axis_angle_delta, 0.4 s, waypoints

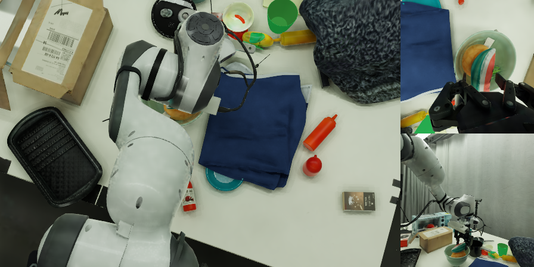R 616 56 109, -3 13 -99, -11 99 13, 72. Camera 265 -114 1322, 20 8 -98, 35 -94 0

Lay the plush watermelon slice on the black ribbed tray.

position: -0.1 0.2 -1.0; rotation: -0.17 -0.77 -0.62 1.5; gripper: 7.2
